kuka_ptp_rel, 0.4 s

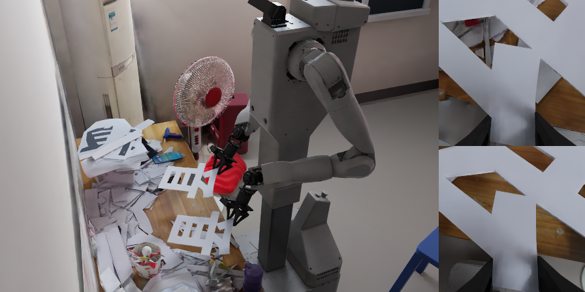R joints 30 -31 33 120 -37 -29 -41, 284 -111 161, 62 8 -78, 12 -99 0, 39. L joints -28 17 -17 -112 42 40 -44, 338 188 118, 49 11 -87, 19 -98 -3, 39. Torso joints -94. Base. Head 0 60. Camera 899 1389 1411, -32 -76 -56, -92 39 0

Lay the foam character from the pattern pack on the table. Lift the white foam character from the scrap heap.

R: PTP_REL {A1 -1.22, A2 2.84, A3 0.44, A4 -8.69, A5 4.35, A6 4.46, A7 4.94}
R: GRIP(32.9)
L: GRIP(32.3)
